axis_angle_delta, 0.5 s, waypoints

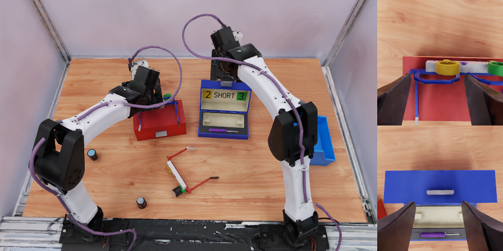R 490 -110 175, 63 -4 -77, -6 -100 0, 62. L 414 171 127, 70 12 -70, 19 -98 2, 69. Camera -184 -10 942, 53 3 -85, 3 -100 -2

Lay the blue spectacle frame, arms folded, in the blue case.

right position: 0.0 0.0 0.1; rotation: 0.92 -0.34 0.18 0.4; gripper: 6.2
left position: 0.2 0.1 -0.4; rotation: 0.64 0.62 -0.45 1.2; gripper: 4.5
